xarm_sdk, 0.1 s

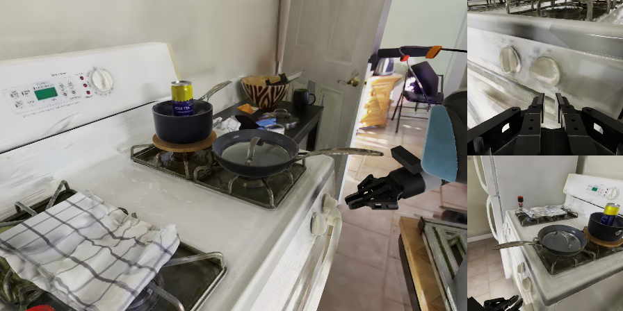R 297 -134 -60, 75 52 -40, 56 -83 -2, 15. Camera 247 543 379, 46 -76 -45, -86 -52 0
arm.set_servo_cartesian([297.2, -134.2, -60.4, -176.8, -66.2, 30.9])
arm.set_gripper_position(149)

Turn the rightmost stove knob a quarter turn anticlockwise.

arm.set_servo_cartesian([256.4, -150.9, -41.1, -176.7, -66.2, 30.9])
arm.set_gripper_position(563)
